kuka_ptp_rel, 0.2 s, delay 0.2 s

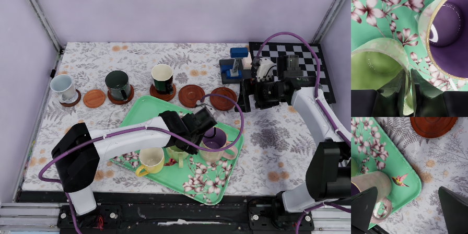R joints 3 86 68 -41 -29 -8, 337 -212 156, 43 50 -75, 41 -85 -33, 89. L joints -61 102 77 -41 -15 -28, 214 -22 96, 41 -22 -88, -49 -87 -2, 6. Camera -176 4 948, 51 3 -86, 1 -100 -2

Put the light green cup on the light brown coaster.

L: PTP_REL {A1 0.07, A2 0.12, A3 0.24, A4 -0.28, A5 0.14, A6 0.01}
L: GRIP(0.0)
